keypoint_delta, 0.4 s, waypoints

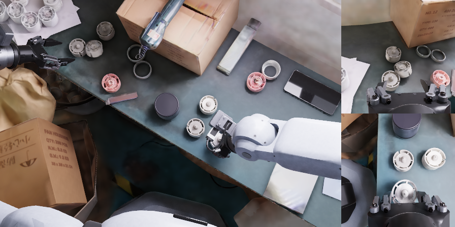R 141 1251 208, -15 98 15, 53 -5 85, 53. L -311 1243 476, 65 69 32, 60 -21 -77, 75. Camera 1329, 0 97 22, 100 0 0

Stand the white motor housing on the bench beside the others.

R502520501525498533483503464 L499523518477530498479498515
